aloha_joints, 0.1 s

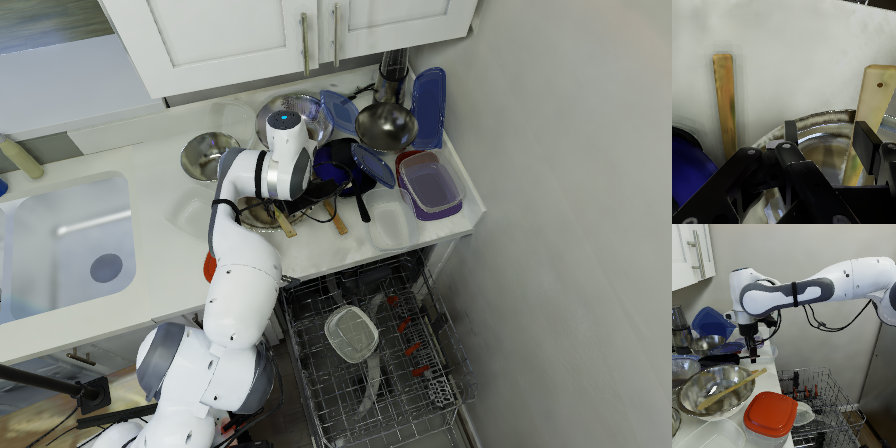R joints 11 37 49 -76 -30 100 -33, 504 487 175, 2 -5 -100, -100 -7 -2, 45. Camera 360 -75 1187, 19 42 -89, 92 -38 1
[0.199, 0.644, 0.847, -1.319, -0.532, 1.743, -0.583, 0.51]

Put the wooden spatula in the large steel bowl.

[0.142, 0.810, 0.847, -1.135, -0.491, 1.825, -0.775, 0.52]
